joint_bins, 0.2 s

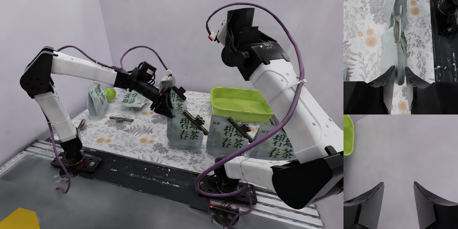R joints 29 44 71 -36 55 -61, 219 -360 436, 89 -45 -8, -10 -36 93, 48. L joints -50 87 62 -10 38 23, 196 -68 180, -6 -88 -47, -100 5 2, 19. Camera -365 -186 576, 80 17 -57, 20 -98 -1

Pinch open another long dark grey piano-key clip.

128 128 128 128 128 128 130 129 128 128 126 129 129 114
